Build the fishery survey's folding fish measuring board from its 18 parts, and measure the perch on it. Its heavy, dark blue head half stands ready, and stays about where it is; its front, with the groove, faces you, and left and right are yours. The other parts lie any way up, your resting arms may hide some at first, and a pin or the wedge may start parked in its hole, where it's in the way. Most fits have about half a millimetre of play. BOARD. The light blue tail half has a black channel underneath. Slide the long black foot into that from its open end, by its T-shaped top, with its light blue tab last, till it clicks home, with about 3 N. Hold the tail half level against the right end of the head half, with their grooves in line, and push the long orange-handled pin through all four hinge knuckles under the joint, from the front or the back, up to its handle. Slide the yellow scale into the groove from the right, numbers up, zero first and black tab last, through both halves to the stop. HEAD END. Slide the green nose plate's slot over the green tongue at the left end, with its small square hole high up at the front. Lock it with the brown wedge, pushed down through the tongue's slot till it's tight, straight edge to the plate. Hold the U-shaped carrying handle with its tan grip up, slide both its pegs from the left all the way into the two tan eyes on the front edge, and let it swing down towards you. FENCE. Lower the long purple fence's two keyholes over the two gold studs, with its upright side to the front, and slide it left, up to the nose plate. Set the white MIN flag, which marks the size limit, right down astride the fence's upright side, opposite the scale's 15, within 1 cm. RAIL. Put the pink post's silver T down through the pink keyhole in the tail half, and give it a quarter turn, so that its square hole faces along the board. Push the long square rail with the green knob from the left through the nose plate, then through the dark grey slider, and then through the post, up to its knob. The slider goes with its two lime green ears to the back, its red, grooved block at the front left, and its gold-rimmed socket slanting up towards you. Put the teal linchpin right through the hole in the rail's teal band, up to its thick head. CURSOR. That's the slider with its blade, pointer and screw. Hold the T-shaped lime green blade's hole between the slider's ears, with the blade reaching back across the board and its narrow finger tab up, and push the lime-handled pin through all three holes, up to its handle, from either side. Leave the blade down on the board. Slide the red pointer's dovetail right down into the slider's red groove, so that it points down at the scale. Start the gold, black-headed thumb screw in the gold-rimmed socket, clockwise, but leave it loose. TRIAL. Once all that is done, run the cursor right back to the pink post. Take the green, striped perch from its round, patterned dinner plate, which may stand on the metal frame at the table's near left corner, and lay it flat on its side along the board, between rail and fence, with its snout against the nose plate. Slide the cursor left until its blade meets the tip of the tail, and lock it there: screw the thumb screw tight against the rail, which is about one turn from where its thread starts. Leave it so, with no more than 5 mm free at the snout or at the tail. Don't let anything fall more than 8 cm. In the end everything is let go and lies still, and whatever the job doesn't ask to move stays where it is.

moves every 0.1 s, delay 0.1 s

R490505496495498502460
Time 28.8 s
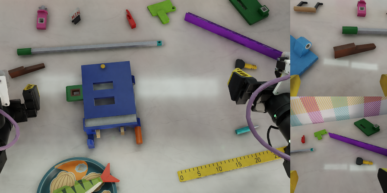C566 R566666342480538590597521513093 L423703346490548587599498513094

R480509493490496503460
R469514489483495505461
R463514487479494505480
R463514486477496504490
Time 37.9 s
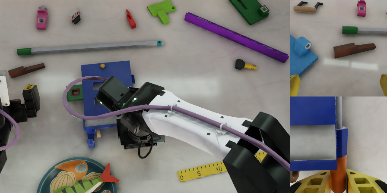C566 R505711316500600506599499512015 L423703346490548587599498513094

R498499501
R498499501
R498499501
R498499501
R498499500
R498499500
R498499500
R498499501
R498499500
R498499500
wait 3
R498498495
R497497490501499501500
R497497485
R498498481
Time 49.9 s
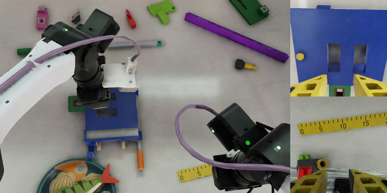C566 R551686289499600508599500511024 L481694338517598505511504401031

L500501494497501501500
L500500497
hold
hold
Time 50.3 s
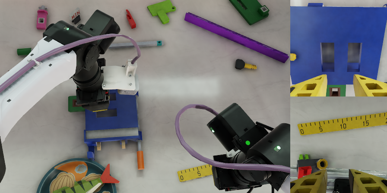C566 R551686289499600508599500511024 L481694336516599502510500400031

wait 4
L503506499
L505512498500501499500
L506519498
L505524499
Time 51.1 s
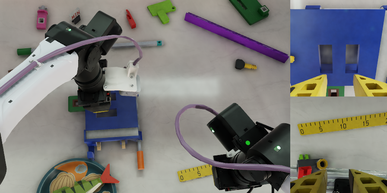C566 R551686289499600508599500511024 L482695336516599501509500400031

L503522501
L503520503
L504517503
L504517503
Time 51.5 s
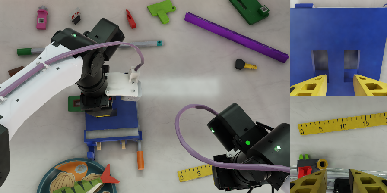C566 R551686289499600508599500511024 L482699335515599500508498400031

L503516502
L503515502
L502515501
L502516501
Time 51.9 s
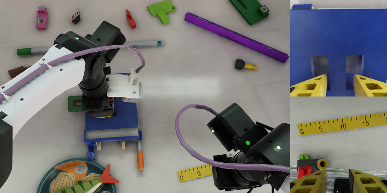C566 R551686289499600508599500511024 L483702335516599500508499400031

L502517500
L502514501
L502511501
L501508501
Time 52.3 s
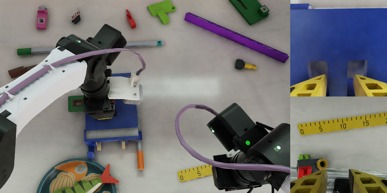C566 R551686289499600508599500511024 L483705336515599500507499400031

L501507500
L500507500
L500507500
L500505499
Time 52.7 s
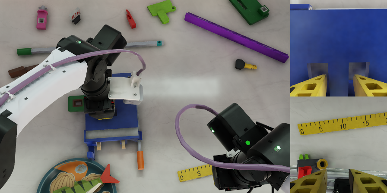C566 R551686289499600508599500511024 L483706336516599500507499400031

L501503500
L500502499
L499501498
L499501498
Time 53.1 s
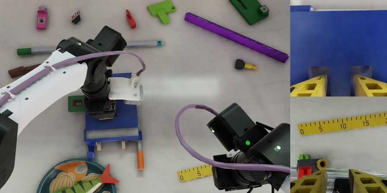C566 R551686289499600508599500511024 L484706336517599502508500400030

L499502498
L499501498
L499501498
L499501498
L499502498
L499501498
L498501498499499501470
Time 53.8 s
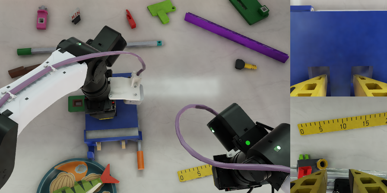C566 R551686289499600508599500511024 L484706336517599502508500400030

L499501498499499501470
L500499499500500500480
L500499499500500500480
L499500499500500501480
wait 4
L498500504
L496499509500499500490
L495499513500498500490
L494499517
L496499516
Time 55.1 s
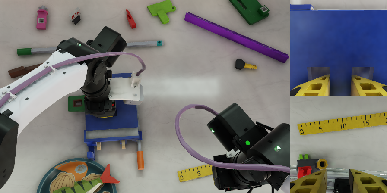C566 R551686289499600507599500511024 L484707336517599501509500400021

L496499518
L495499521501498500490
L495499523501497499490
L494499526502497499490
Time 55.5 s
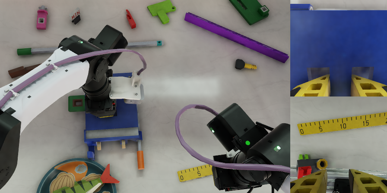C566 R551686289499600507599500511024 L484707336515599499509498400021

L492499527502497499490
L492499529503497499490
L492499528503497499490
L491499526504497499490
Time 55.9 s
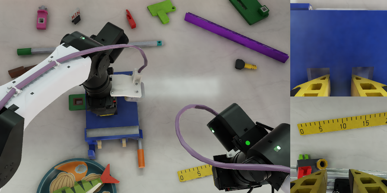C566 R551686289499600507599500511024 L484707337515599498509496400021

L491499525504497498490
L491499525505497498490
L491499525504497498490
L491499525504497498490
L492499523505497499490
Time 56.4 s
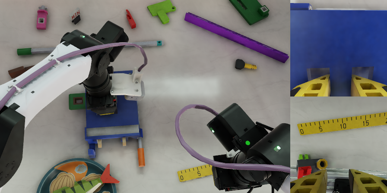C566 R551686289499600507599500511024 L484707338515599497509496401021

L492499522505497499490
L493499519505498499490
L494499518505499500490
L494499518505499500490
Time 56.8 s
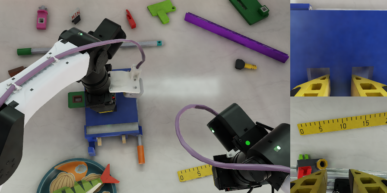C566 R551686289499600507599500511024 L483707339516599497511495401021

L494499518505499500490
L494499518505499500490
L494499518505499500490
L494499518505499500490
L494499518505499500490
L494499518505499500490
L494499518505499500490
L495499516505499500490
L496499514505499500490
L496499513505499500490
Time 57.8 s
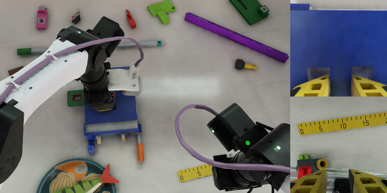C566 R551686289499600507599500511024 L483707340517599497511495401021

L496499513505499501490
L496499513505499501490
L496499513505499500490
L496499513504499500490
L496499513504499500490
L496499513505499501490
L496499513505499501490
L496499513505499501490
R492503504502499500500 L496499516505499500490
R484505508503498499500 L496499518505499500490
R473509515505499499500 L496499520505499500490
R466512522507500498500 L496499521505499500490
R469509524508502499500 L496499519505500500490
R467506528510503500500 L497499516505500501490
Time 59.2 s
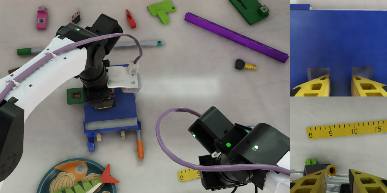C566 R544690291500600509599499515024 L482707342517598497512495401021

R463504532512504501500 L497499514505500501490
R460504533512503501500 L498499513505500501490
R457504534512503502500 L498499513505500501490
R456504534513503502500 L498499513505500501490
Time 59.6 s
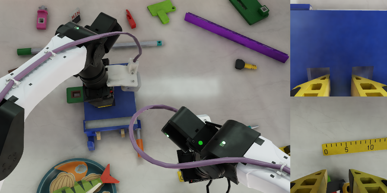C566 R534694297501599515599497514024 L482707343517598497512495401021

R457504534513503502500 L498499513505500501490
R456505533513503503500 L498499513505500501490
R457505533512503503500 L498499513505500501490
R459504532512503503500 L498499513505500501490
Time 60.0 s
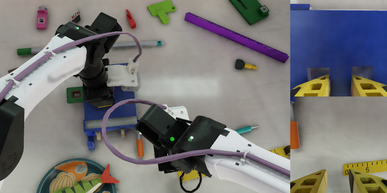C566 R522697304499597523599497513024 L482707343517598497512495401021

R470501525510502503500 L498499513505500501490
R474501522509502502500 L498499513505500501490
R476501520508502502500 L498499513505500501490
R474502519508502501500 L498499513505500501490
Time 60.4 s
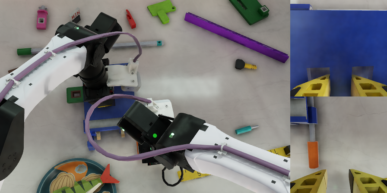C566 R514699309497596529599499512024 L482707343517598497512495401021

R476502517507501501500 L498499513505500501490
R481500515506501501500 L498499513505500501490
R483499515506502501500 L498499513505500501490
R485500514506502501500 L498499513505500501490
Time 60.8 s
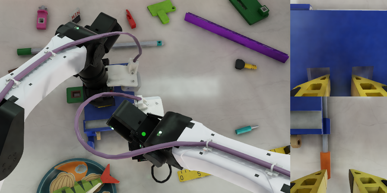C566 R510700312496595532599500512024 L482707343517598497512495401021

R484501513506502501500 L498499513505500501490
R484501512505501501500 L498499513505500501490
R483500512505501501500 L498499513505500501490
R485499512505501501500 L498499513505500501490
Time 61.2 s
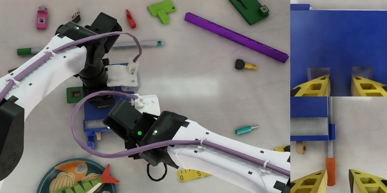C566 R507701313495594534599501511024 L482707343517598497512495401021

R488499510505501500500 L498499513505500501490
R490499508504501500500 L498499513505500501490
R491500508504501499500 L498499513505500501490
R491499508504501500500 L498499513505500501490
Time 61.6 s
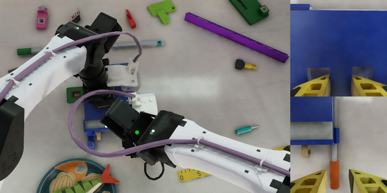C566 R506701314495594535599501511024 L482707343517598497512495401021

R492500508504501500500 L498499513505500501490
R494499506 L498499513505500501490
R496499504 L498499513505500501490
R498499502 L498499513505500501490
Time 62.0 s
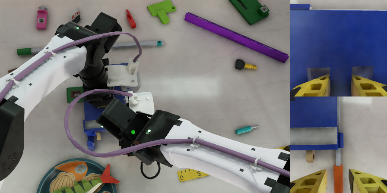C566 R504701316495593537599501511024 L482707343517598497512495401021

L498499513505500501490
L498499513505500501490
L498499513505500501490
L498499513505500501490
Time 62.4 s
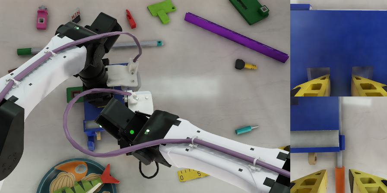C566 R504701316495592538599501511024 L482707343517598497512495401021

L498499513505500501490
R502506503 L498499513505500501490
R504511507499501500500 L498499513505500501490
R504515508 L498499513505500501490
R505518507 L498499513505500501490
R506515505 L498499513505500501490
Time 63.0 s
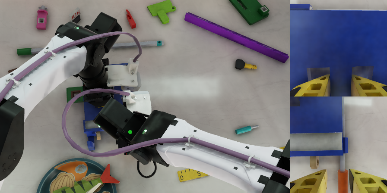C566 R502702317494592539599502510024 L482707343517598497512495401021

R508515505 L498499513505500501490
R509516503498499498500 L498499513505500501490
R509517503497499498500 L498499513505500501490
R510515502497499497500 L498499513505500501490
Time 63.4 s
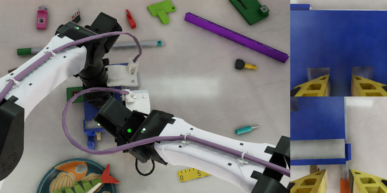C566 R502705319494592540600503510024 L482707343517598497512495401021

R509515502497499498500 L498499513505500501490
R509515501498499498500 L498499513505500501490
R509516501497498498500 L498499513505500501490
R509515500497498498500 L498499513505500501490
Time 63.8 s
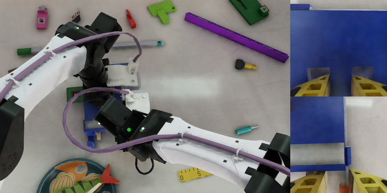C566 R502707320494592540600502509024 L482707343517598497512495401021

R508514500497498498495 L498499513505500501490
R507513499497499499495 L498499513505500501490
R507512498497499499494 L498499512505500501490
R508511498497499499494 L498499511504500501490
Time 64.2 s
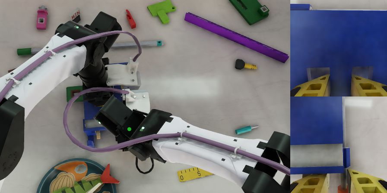C566 R502707321495592540600502510019 L482707343517598497512495401021

R508511497497499498494 L498499511504500501490
R506510497497499499494 L499499510504500501490
R505509496497498499500 L499499508504500501490
R504505497497499500500 L499499508504500501490
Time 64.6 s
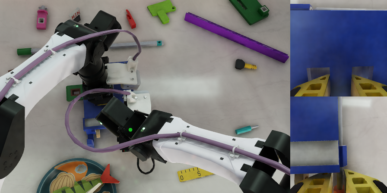C566 R503709321496592540600501510010 L482707344517598498512496401021

R502503497497499500500 L499499508504500501490
R502503496 L499499508504500501490
R502502496 L499499508504500501490
R502502496 L499499508504500501490
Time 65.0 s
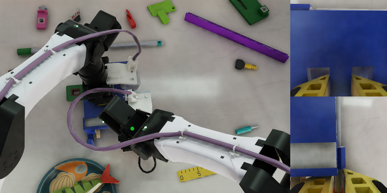C566 R504710321495592539599501510010 L482707344517598498512496401021

R502502496 L499499508504500501490
R502502497 L499499508504500501490
R502501497 L499499508504500501490
R502501498 L499499508504500501490
R502501498 L499499508504500501490
R502501498 L499499508504500501490
R502501498 L499499508504500501490
R502501498 L499499508504500501490
R502501498 L499499508504500501490
R502501498 L499499508504500501490
R502501498 L499499508504500501490
R501501498 L499499508504500501490
R500502491496499499500 L499499508504500501490
R498503483493498498500 L499499508504500501490
R499503479491498498500 L499499508504500501490
R501503476489499497500 L499499508504500501490
R501503476489498497500 L499499508504500501490
R502503474488499497500 L499499507504500501490
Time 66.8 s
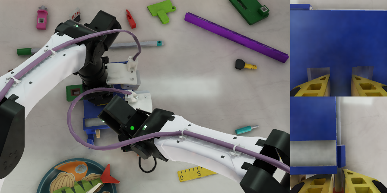C566 R504710320495593537599502511010 L482707344517598498512496401021

R502503473488499497500 L499499508504500501490
R502503471488499497500 L499499508504500501490
R502503473489499497500 L499499508504500501490
R502504472488499497500 L499499508504500501490
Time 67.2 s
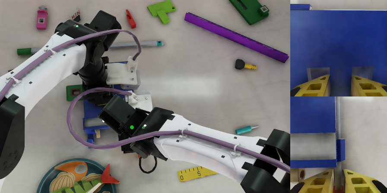C566 R504710319495594534599502510010 L482707344517598498512496401021

R502504469488498497500 L499499508504500501490
R502504467487498497500 L499499508504500501490
R502504468487498497500 L499499507504500501490
R502503469488498497500 L499499508504500501490
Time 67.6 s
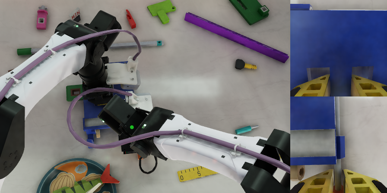C566 R504710318495595532600502510010 L482707344517598498512496401021

R502503469488498497500 L499499508504500501490
R502503470489498497500 L499499507504500501490
R502503470489498497500 L499499508504500501490
R502503470489497497500 L499499508504500501490
R502503470489497497500 L499499508504500501490
R502503470489497497500 L499499508504500501490
R502503470489497497500 L499499508504500501490
R502503470489497497500 L499499508504500501490
R502503470489497497500 L499499508504500501490
R502503470489497497500 L499499508504500501490
R502503470489497497500 L499499508504500501490
R502503470489497497500 L499499508504500501490
R500500500500500500500 L499499508504500501490
L499499507504500501490
L499499508504500501490
L499499508504500501490
R500501502501500500505 L499499508504500501490
R501501505502500499505 L499499508504500501490
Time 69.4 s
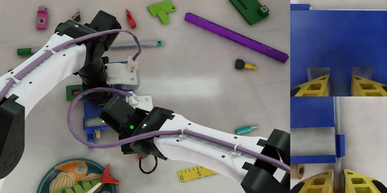C566 R504710318495595531600502509010 L482707344517598498512496401021

R501501508503500499500 L499499508504500501490
R500501511504499499500 L499499508504500501490
R499501513505499499500 L499499508504500501490
R498502513506499499500 L499499507504500501490
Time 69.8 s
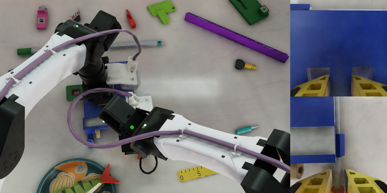C566 R504710318495595531599502510014 L482707344517598498512496401021

R499501513505500499500 L499499508504500501490
R499501513505500500500 L499499508504500501490
R499500512505501500500 L499499508504500501490
R499500512505501500500 L499499508504500501490
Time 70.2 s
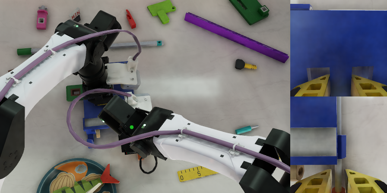C566 R504710318495595531599501512014 L482707344517598498512496401021

R499500512505501500500 L499499508504500501490
R499500512505501500500 L499499508504500501490
R499499511505501500500 L499499508504500501490
R499498510505501500500 L499499508504500501490
R500497508504501500500 L499499508504500501490
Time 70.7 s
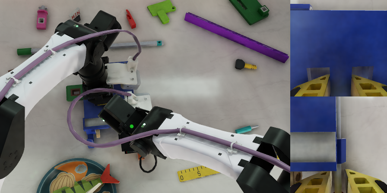C566 R504711319495595532599501512014 L482707344517598498512496401021

R500496507504501500500 L499499508504500501490
R499496505503501500500 L499499508504500501490
R498496504 L499499508504500501490
R497496503 L499499508504500501490
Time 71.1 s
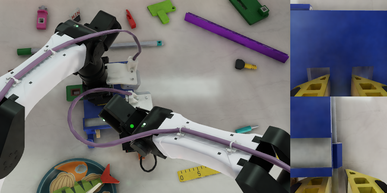C566 R505712320497594534599500511014 L482707344517598498512496401021

R497496502 L499499508504500501490
R497496502 L499499508504500501490
R497497502 L499499508504500501490
R497497502 L499499508504500501490
R497497502 L499499508504500501490
R497497501 L499499508504500501490
R497497501 L499499508504500501490
R498497501 L499499508504500501490
R498497502 L499499508504500501490
R498498501 L499499508504500501490
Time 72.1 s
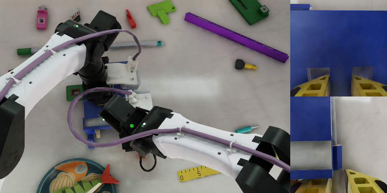C566 R505711321497594535599499511014 L482707344517598498512496401021

R498499500 L499499508504500501490
L499499508504500501490
L499499508504500501490
L499499508504500501490
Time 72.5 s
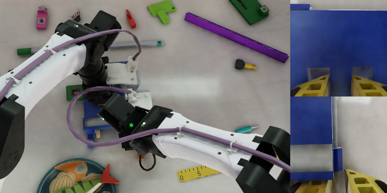C566 R504711321497593536599499510014 L482707344517598498512496401021

L499499508504500501490
L499499508504500501490
L499499508504500501490
L499499507504500501490
L499499508504500501490
L499499507504500501490
R497500497 L499499508504500501490
R494499496500499501500 L499499508504500501490
R494499496 L499499508504500501490
R495500496500498501495 L499499508504500501490
R496500496500498500495 L499499508504500501490
R496500496499498500495 L499499507504500501490
